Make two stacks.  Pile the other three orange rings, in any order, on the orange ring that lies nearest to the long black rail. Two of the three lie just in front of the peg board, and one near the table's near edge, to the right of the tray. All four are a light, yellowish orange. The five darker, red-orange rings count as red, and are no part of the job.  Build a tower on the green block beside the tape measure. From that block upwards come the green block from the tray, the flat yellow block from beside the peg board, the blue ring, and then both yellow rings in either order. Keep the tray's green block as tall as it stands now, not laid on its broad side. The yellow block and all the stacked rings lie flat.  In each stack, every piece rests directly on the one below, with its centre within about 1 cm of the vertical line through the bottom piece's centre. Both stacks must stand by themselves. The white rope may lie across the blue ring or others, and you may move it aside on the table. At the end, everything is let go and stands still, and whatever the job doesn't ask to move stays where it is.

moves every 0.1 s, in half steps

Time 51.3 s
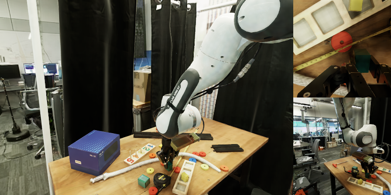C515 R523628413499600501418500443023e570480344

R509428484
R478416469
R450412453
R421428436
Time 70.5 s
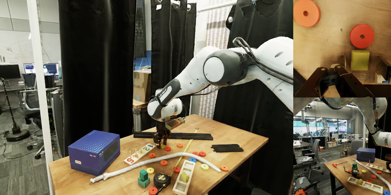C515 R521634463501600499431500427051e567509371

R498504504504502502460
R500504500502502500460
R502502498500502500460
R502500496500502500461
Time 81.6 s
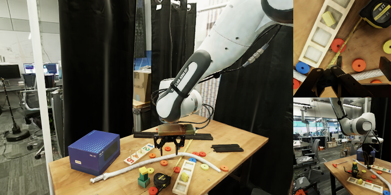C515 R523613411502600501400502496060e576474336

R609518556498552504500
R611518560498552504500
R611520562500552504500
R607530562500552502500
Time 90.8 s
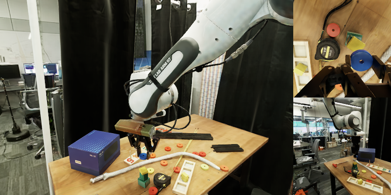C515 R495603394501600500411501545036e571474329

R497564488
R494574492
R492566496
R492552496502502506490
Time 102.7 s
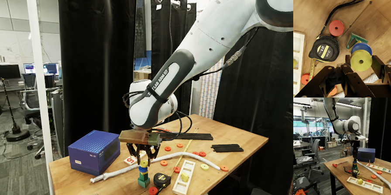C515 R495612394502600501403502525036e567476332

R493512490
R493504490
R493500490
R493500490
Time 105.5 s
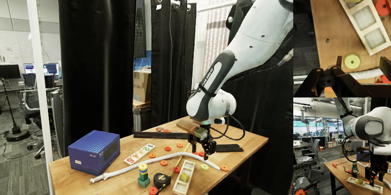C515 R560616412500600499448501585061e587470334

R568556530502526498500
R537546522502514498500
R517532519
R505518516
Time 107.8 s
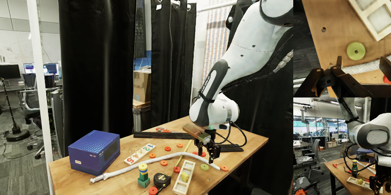C515 R568623417500600500458500591060e584473340

hold
R498498496
R500498496
R500500496
R500500496
R500500496
R500520494
R500540492
R500556494
R500566500
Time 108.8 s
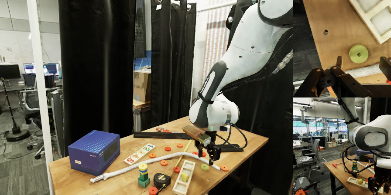C515 R568626415499600499458500591060e583474341

R502562506
R503554510
R503538512
R501526516
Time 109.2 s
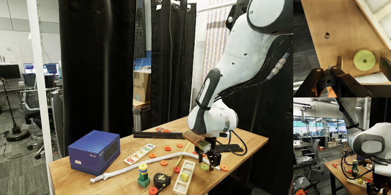C515 R568631414500600499458501591060e580476344

R499518518
R497514518
R497514516
R497514516
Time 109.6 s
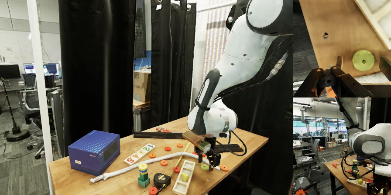C515 R568632414500600500458500591060e580477345

R499514514500498500460
R501512510500498498460
R502508506500500498460
R500502502500500500460
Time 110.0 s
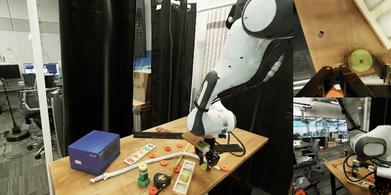C515 R568634416500600500458500591038e579478347

R498498500500500500460
R498498498500500500464
R500498496500500500464
R500498496500500500464
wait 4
R500472492
R503446488
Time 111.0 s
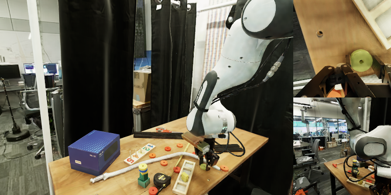C515 R568633417500600500457500590036e579478346

R473416481500496500490
R446394469
R408398455496494500490
R387408448496494500490
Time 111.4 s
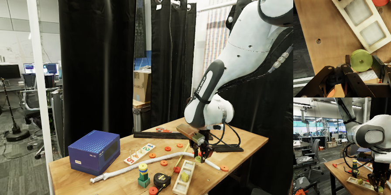C515 R561623416500600502455498589036e582473339

R381426441494494500490
R381440443494494498490
R383446448496494496490
R380448453496494494490
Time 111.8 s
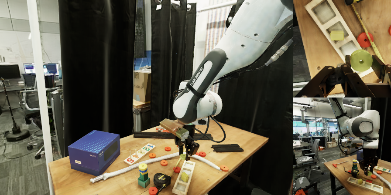C515 R538613408498600501450498586036e583470331

R380448455496494494490
R380446457496494494490
R382446460498494494490
R382448462498494494490
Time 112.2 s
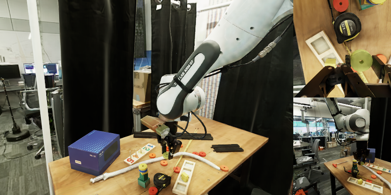C515 R520607402497600500446498584036e580470329

R384450464498496492490
R384452466498496492490
R403464475499496490490
R421474482499498490490
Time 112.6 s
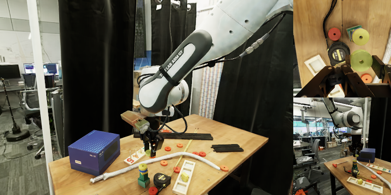C515 R499599394496600500442498582036e577471327

R456488496501500490490
R482496503501502490490
R502502506501504490490
R508502506501504490490
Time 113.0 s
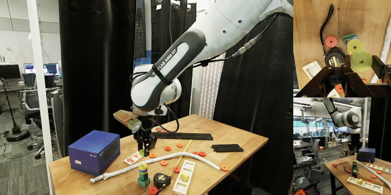C515 R495598393496600500442498581036e574471327

R510500505501504490490
R508498504501502490490
R506498504500502492490
R502500504
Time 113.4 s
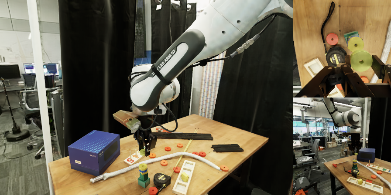C515 R495598394499600500442500582036e574472327

hold
hold
hold
hold
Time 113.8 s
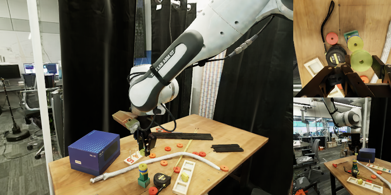C515 R495598394501600500443501582036e573472327

hold
hold
R496520494
R493544490
R493562490
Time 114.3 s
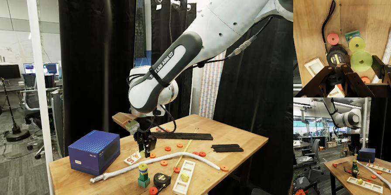C515 R496600393502600499443502582036e572473328

R490574491
R490566495
R490554497500502506490
R490532495500502508490
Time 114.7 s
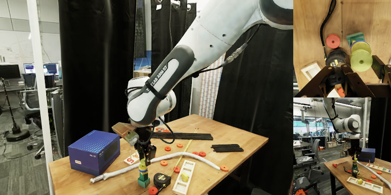C515 R496609393505600500442503581036e567476330

R488516495499502510490
R486504495499502510490
R486502493499502510490
R488502493499502510490
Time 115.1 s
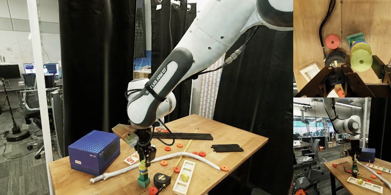C515 R496610393504600500442502582036e566476330

R488502493499502510490
R492502494500500508490
R498502494
R504500496498498502525
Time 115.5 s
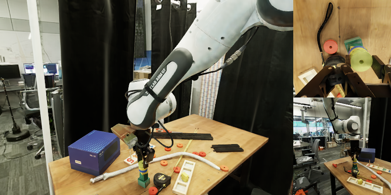C515 R494611393501600500443501582036e566476330

R506496498498498502525
R504494500500498502525
R502492500500500500518
R506468496500494500510
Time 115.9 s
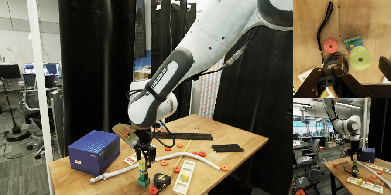C515 R494611393500600500443500582059e567476330

R510446497500488500500
R527446517500474498500
R546456537498462496500
R561482557498454494500
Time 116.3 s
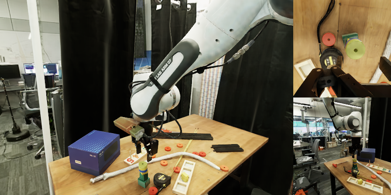C515 R496604396497600500432498573060e571474330

R564508568498450492500
R564528570498448492500
R559538565498446492500
R552546567500446494500
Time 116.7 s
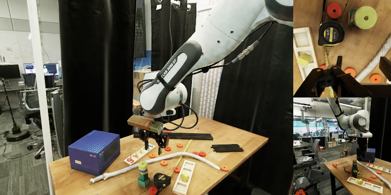C515 R506605406499600500415499553060e573474333

R546550569500446496500
R542554572500446496500
R540556574500448496500
R534560574500448498500
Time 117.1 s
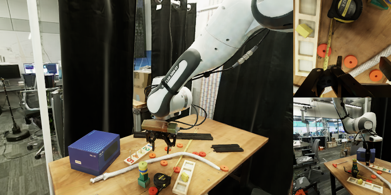C515 R515611415500600500404500528060e573476338

R530564574500448498500
R521570563500454498500
R513574553500462498500
R500558536500476498500
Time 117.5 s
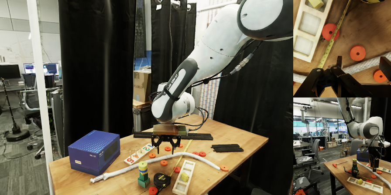C515 R521619422500600500400500506060e571480345

R491540526500488498500
R485524517
R485514515
R487510515
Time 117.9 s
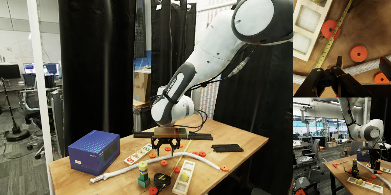C515 R521622423500600500400500502060e570482347

R491512516
R493512512
R496510508
R498506504
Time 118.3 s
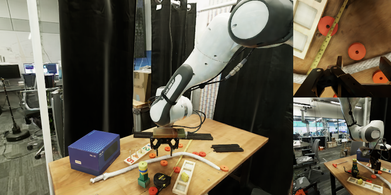C515 R519624425500600500400500502060e569483348

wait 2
R502496496
R504496496
R504496496
R504496496
R504496496
R504496496
R504496496
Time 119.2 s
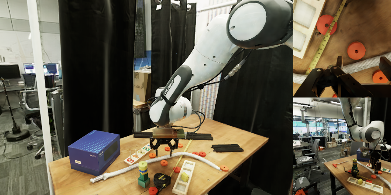C515 R519624425500600500400500502060e568484349

R504496496
R502496496
R502496496
R500496498
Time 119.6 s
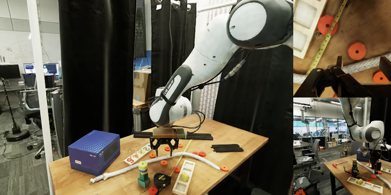C515 R519624425501600500400501502060e568484349

hold
hold
hold
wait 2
R502522496500488500500
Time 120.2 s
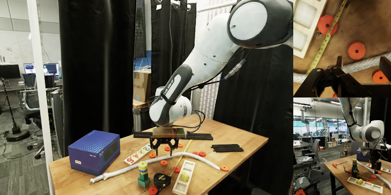C515 R519623425501600500400501502060e569484348

R504542496500474500500
R502556498500474500500
R498566504502478502500
R491560512504486504500
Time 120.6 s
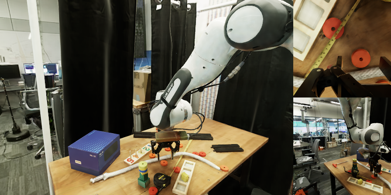C515 R521629423503600498400502491060e567485350

R489552513504490504500
R489536515504494504500
R487524517504496506500
R487516519504498506500
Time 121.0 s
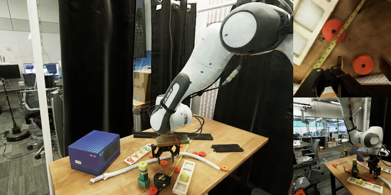C515 R521632422503600498401503489060e566487351

R487514519504498506500
R487514519504498506500
R485514519504498506500
R489514515504498504460
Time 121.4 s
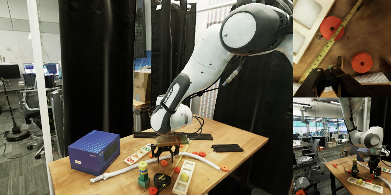C515 R521633424501600499401501488059e566488352

R493512512502500502460
R496508508502500500460
R496502504500500500460
R498498502500500500461
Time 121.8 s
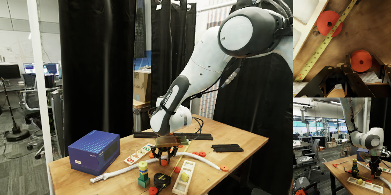C515 R520634425500600500401500488036e566489353

R500500498500500500465
R502500498500500498465
R502498498500500498465
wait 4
R506470494
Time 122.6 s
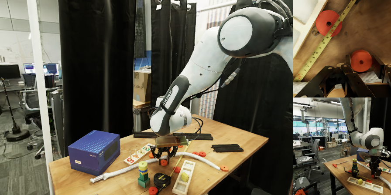C515 R519634425500600500401500488036e566489353

R508442492
R529420526
R553406555
R575420592
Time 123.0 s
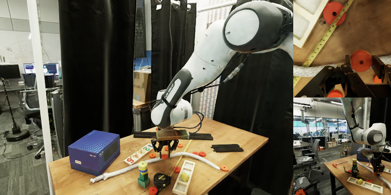C515 R522626430500600501401500488036e569486352

R590442615
R593466625
R591482625
R583494625
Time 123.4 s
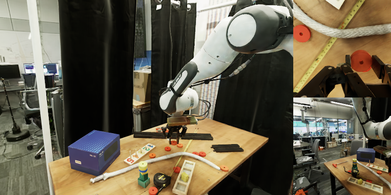C515 R535619447501600502401501489036e574486356

R575500626
R558502609
R545502593494498502490
R519504557494498504490
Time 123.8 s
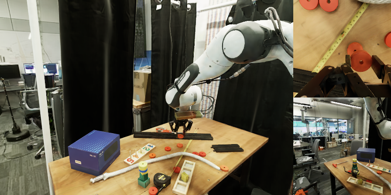C515 R549618465502600502401503489036e578493364

R500504530496498504490
R489502509496498504490
R486500499496498504490
R486498495494498504490
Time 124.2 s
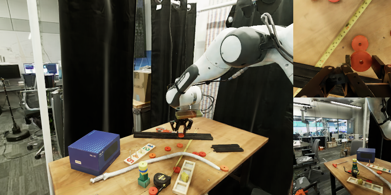C515 R550619468502600502401503488036e578495367

R486498493494498504490
R488498495496500504490
R492500498
hold
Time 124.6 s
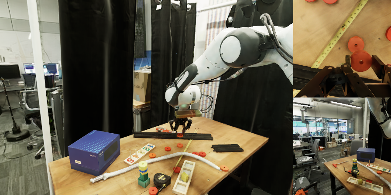C515 R548618468501600500401501488036e578495367

hold
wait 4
R504522492
R507544484
R505564484
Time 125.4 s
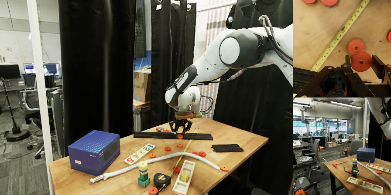C515 R548621466501600498401501488036e577497368

R505574488
R502562494
R500548498506500502490
R498526502506500502490
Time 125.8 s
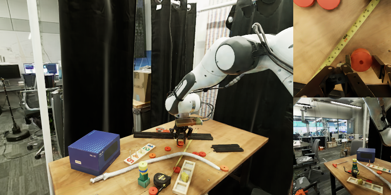C515 R549630465502600497401501488036e576500370

R496510502506500502490
R496502504506498502490
R494500504506498502490
R494500504506500502490
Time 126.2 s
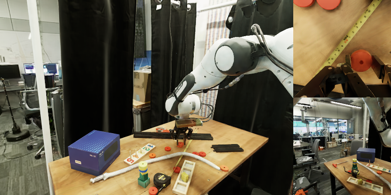C515 R549631465502600497401501488036e576501370

R494500504506500502490
hold
R498502496
R500500494502500502525
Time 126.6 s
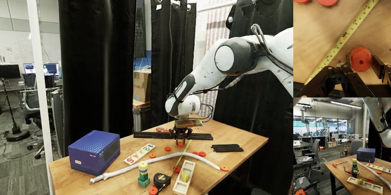C515 R549631466501600500401501488036e576501370

R500496494500500502525
R500494494500500502525
R500490496500500502518
R499464490500498500510
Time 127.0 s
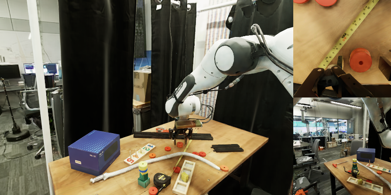C515 R548632466501600500401501488059e576500370

R497438484500494500500
R462424464498484500500
R429420442498474500500
R398438422496468498500
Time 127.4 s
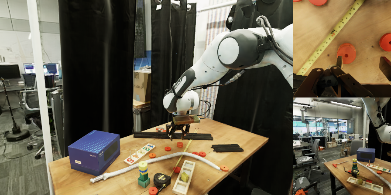C515 R541623463498600502402498481060e575496366

R385458414494464496500
R385474412494464494500
R393484414496464492500
R400492418496464492500
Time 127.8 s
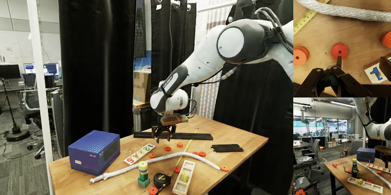C515 R519620451497600501407497464060e570493361

R402498423496464492500
R427512440498470492500
R452526457498476492500
R485526481498486492500
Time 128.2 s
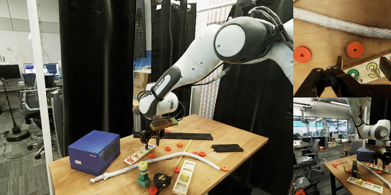C515 R505622440497600500413497451060e566493358

R504520500500492492500
R511512513500494494500
R511504517502496494500
R511500517502496494500
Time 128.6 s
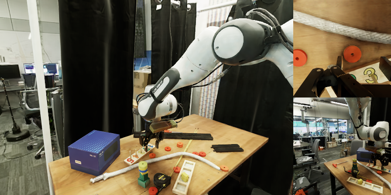C515 R505624439498600499414498449060e565494358

R511500517502498494500
R509500517
R505502512
R504502508
